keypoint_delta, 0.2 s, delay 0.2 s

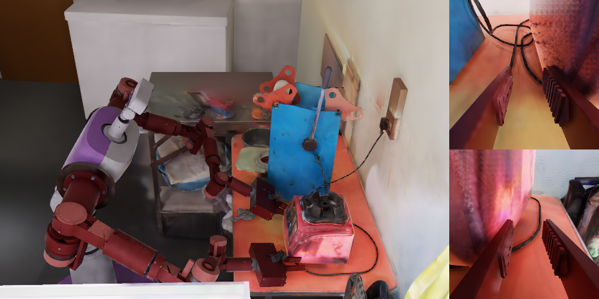R 256 1284 1181, 96 19 19, 19 -1 -98, 29. L 245 1270 1433, 86 50 -7, -8 0 -100, 29. Base. Camera 1332, 0 56 83, 100 0 0

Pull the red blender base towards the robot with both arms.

R493501496500501503501501494 L489499501499499494500499503
